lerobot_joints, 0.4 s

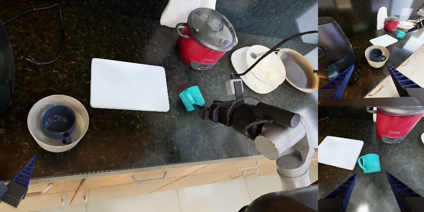R joints -18 -47 -3 -126 -42 80 -69, 464 -280 88, 71 15 -68, 17 -99 -3, 88. L joints 27 37 38 -142 91 55 124, 329 269 159, 78 -51 -37, -55 -83 -2, 103. Camera 150 193 701, 41 -40 -82, -18 -91 36
{"right_j1.pos": -18.3, "right_j2.pos": -46.9, "right_j3.pos": -2.7, "right_j4.pos": -125.6, "right_j5.pos": -42.3, "right_j6.pos": 80.0, "right_j7.pos": -68.7, "right_grip.pos": 85, "left_j1.pos": 27.0, "left_j2.pos": 37.0, "left_j3.pos": 38.4, "left_j4.pos": -141.6, "left_j5.pos": 90.6, "left_j6.pos": 55.3, "left_j7.pos": 123.7, "left_grip.pos": 100}

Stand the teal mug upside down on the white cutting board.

{"right_j1.pos": -15.0, "right_j2.pos": -47.4, "right_j3.pos": 3.6, "right_j4.pos": -129.2, "right_j5.pos": -31.9, "right_j6.pos": 76.5, "right_j7.pos": -73.2, "right_grip.pos": 85, "left_j1.pos": 27.0, "left_j2.pos": 37.0, "left_j3.pos": 38.4, "left_j4.pos": -141.6, "left_j5.pos": 90.6, "left_j6.pos": 55.3, "left_j7.pos": 123.7, "left_grip.pos": 100}
